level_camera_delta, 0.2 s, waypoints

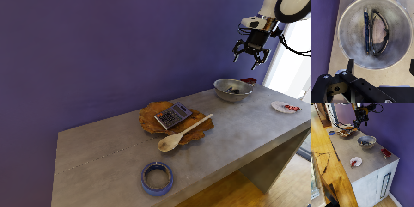R 427 248 727, -13 98 14, 65 20 -73, 87. Camera 446, -1 53 85, 100 2 0

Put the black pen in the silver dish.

done
